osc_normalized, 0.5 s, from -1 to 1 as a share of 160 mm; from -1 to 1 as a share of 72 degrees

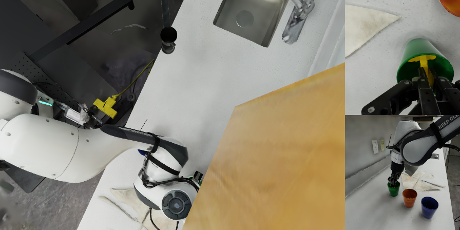R 676 247 75, 22 7 -97, -26 97 1, 9. Camera 480 344 966, -5 5 -100, 74 68 0

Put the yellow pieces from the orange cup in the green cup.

[0.000, 0.000, 0.000, 0.000, 0.000, 0.000, 0.55]
